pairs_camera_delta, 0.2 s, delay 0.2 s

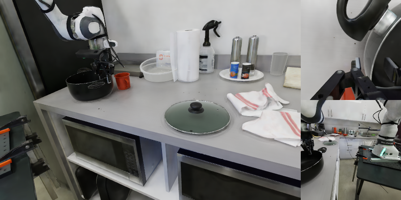R -236 -101 946, 6 90 44, -90 -14 40, 43. Camera 385, -10 -90 -43

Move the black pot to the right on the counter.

position x=+7 y=+3 z=+12 rotation rx=+0.4 ry=+0.3 rz=-0.7 grip=-43
